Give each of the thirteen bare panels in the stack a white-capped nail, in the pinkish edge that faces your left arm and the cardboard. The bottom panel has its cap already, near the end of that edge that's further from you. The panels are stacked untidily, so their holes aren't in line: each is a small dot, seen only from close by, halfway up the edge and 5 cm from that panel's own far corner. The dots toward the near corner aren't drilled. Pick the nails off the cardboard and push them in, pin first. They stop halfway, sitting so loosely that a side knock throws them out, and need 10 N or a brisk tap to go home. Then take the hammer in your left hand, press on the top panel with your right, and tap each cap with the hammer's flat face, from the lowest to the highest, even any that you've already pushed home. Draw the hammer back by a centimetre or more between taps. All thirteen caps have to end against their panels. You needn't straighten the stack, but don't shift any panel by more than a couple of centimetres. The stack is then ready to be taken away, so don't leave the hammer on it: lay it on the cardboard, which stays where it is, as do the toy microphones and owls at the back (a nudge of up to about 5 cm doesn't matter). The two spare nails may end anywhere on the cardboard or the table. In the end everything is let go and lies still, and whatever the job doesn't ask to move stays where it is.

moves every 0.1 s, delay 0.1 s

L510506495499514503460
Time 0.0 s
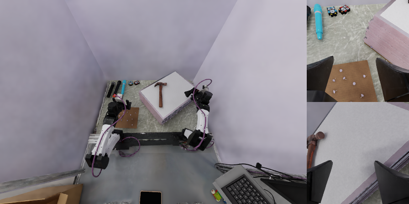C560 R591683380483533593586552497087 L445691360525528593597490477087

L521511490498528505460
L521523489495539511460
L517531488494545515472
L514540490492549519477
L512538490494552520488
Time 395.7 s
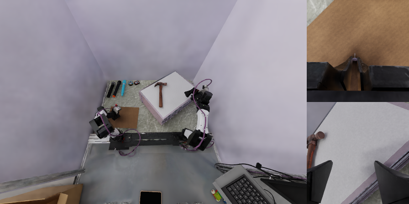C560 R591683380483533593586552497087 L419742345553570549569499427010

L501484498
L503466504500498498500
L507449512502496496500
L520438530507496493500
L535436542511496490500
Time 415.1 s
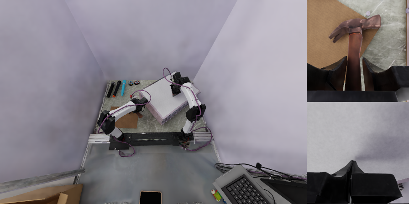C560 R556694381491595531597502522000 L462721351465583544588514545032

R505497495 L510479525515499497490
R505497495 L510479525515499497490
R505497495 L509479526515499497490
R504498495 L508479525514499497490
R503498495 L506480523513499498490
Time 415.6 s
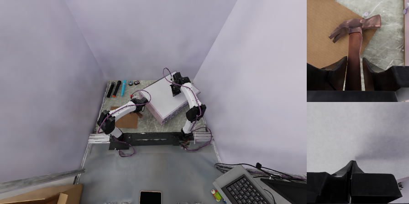C560 R557693381492594532597500522000 L464721353466582546589511545032

R501500496 L504481519511499499490
R501501498 L501485513509499500490
R500502498 L498491507505499501490
R500502498 L497495502
R500502499 L497497499
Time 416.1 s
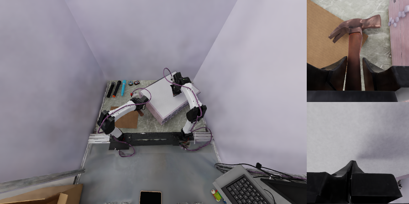C560 R557693380493594532597500522000 L465717358466578553588506547032

R500502499 L499498499
L499498498
L499498498
L499498498
L499499498
L499500498
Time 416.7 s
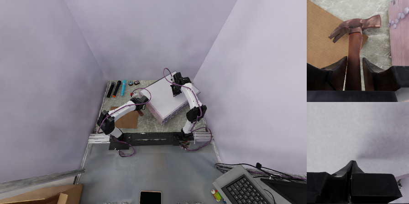C560 R557693380493595532597500522000 L465716358467577554588506547032

hold
hold
hold
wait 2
R499503501 L499504502499504502490
R499505501 L497508504498508504490
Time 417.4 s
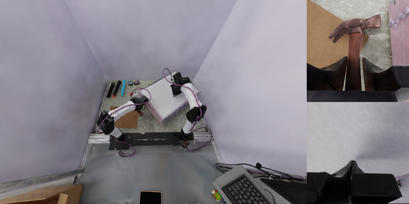C560 R557693379493595532597500522000 L464716358466578553588506547032

R499506501 L496511507497512505490
R499505503 L495514509497513505490
R499504505 L494518509496514506490
R498503506504500501500 L495519508495515506490
R498503506504500501500 L498516505496512504490
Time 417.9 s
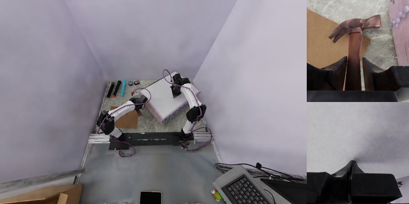C560 R558697378494596528597500522000 L462718360467576556593515534032

R498502506504500501500 L501514503497508501490
R499502506504500501500 L503512501498505499490
R499502506503500501500 L504512500498503498490
R498502506 L503512499498502497490
R498502506 L503511499498501497490
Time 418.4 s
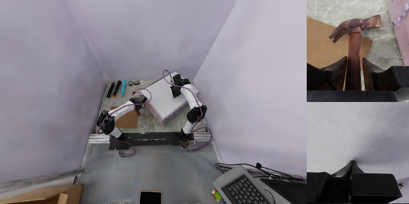C560 R558697378493595530597500522000 L461719362468576557594518528032

R498502506 L503510499498501497490
R498502506 L503506500
R498502506 L503503501
R498502506 L502501501
R498502506
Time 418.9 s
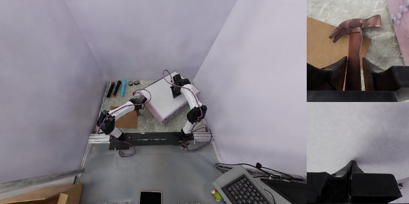C560 R558697378493595530597500522000 L462721361471578556595516527032

R498502506
R498502506
R498502506
R498502506
R498503506
R498504506
R498505506
R498505506
R498507506
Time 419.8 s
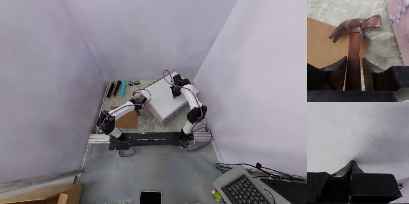C560 R558697378493595531597500522000 L462721361471578556595516527032

R499508506
R498508506
R498509506
R498509506
R499509506
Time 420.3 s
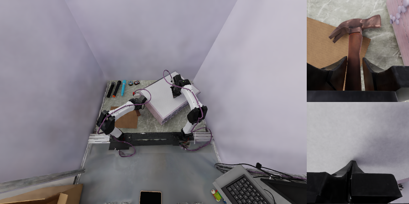C560 R558697378493594532597500522000 L462721361471578556595516527032

R498509506
R498509506
R498509506
R498509506
R498509506
R498509506
R498510506
R498509506
R498509506
R498509506
R498509506
R499511505 L500501500
R499512504
R499514504
R499515503
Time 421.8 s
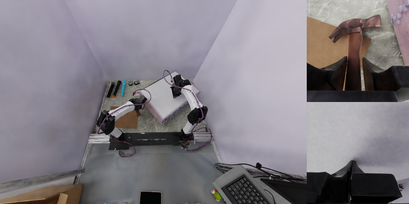C560 R558697378492594534597500522000 L462721361471578556595516527032

R499515503 L519501515
R499515503497500499500 L538501529
R499515503496500499500 L518500514
R499515503496500499500 L490496493503499498490
R499515503496500499500 L476492480503500498490
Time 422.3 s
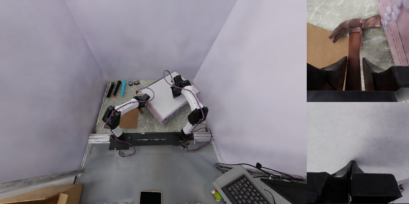C560 R558697378492593535597500522000 L467724365469579554595519527032

R499515503496500499500 L482490483503500498490
R499515503496500499500 L514492510
R499515503496500499500 L540498530
R499515503496500499500 L526493509502498499490
R499515503496500499500 L503484481505495497490
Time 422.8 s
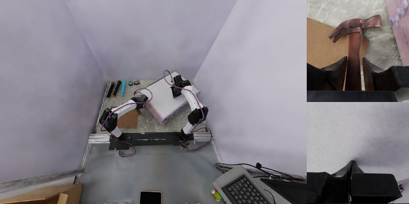C560 R558697378492593535597500522000 L468723366469579553594519527032

R499515503496500499500 L486482468505494497490
R499515503496500499500 L485483475504495497490
R499515503496500499500 L510489504503496500490
R498515503496500499500 L535498526
R498515503496500499500 L521497505503493498490
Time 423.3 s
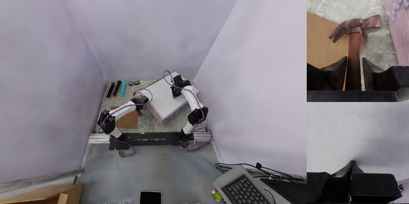C560 R558697378492593535597500522000 L467719361468578553593516532032

R499515503496500499500 L500491479508487493490
R499515503496500499500 L487487469508488492490
R499515503496500499500 L487487474506491494490
R499515503496500499500 L512491505504494498490
R499515503496500499500 L536499526502497500490
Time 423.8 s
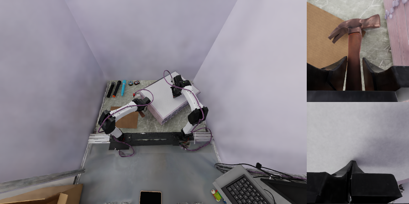C560 R558697378492593535597500522000 L469717356468578555591508541032

R499515503496500499500 L512493515501498502490
R499515503496500499500 L482484498503499502490
R499515503496500499500 L469481487504499501490
R499515503496500499500 L475481488504500501490
R499515503496500499500 L505488510502500502490
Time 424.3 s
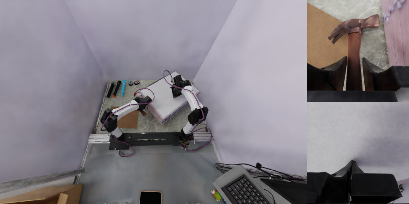C560 R558697378492593535597500522000 L468714358467577555590507543032

R499515503496500499500 L532498527501501503490
R499515503496500499500 L512493515500501504490
R499515503496500499500 L482484498501501503490
R499515503496500499500 L471481486
R499515503496500499500 L476482487
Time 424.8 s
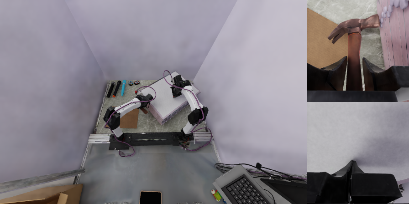C560 R558697378492593535597500522000 L469713360465577554590511543032

R499515503496500499500 L506488508
R499515503496500499500 L533498525500501503490
R499515503496500499500 L515494509500501504490
R499515503496500499500 L488487487
R499515503496500499500 L477483476504500499490
